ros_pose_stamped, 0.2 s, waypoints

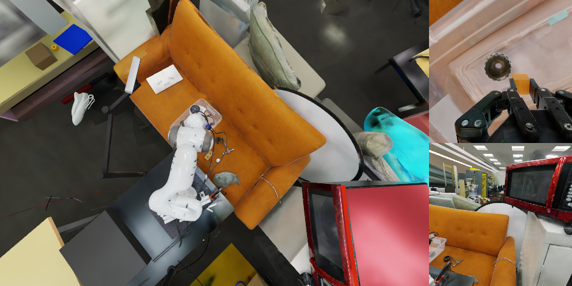R 428 388 103, 1 0 -100, -91 41 -1, 24. Camera 242 -9 1575, 11 12 -99, 75 -67 0
pose: {position: {x: 0.4285, y: 0.3883, z: 0.1034}, orientation: {x: -0.542, y: 0.840, z: -0.003, w: 0.005}}
gripper: {position: 0.0244}

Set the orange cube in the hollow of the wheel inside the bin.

pose: {position: {x: 0.4542, y: 0.3692, z: 0.1037}, orientation: {x: -0.531, y: 0.847, z: 0.001, w: 0.005}}
gripper: {position: 0.0001}
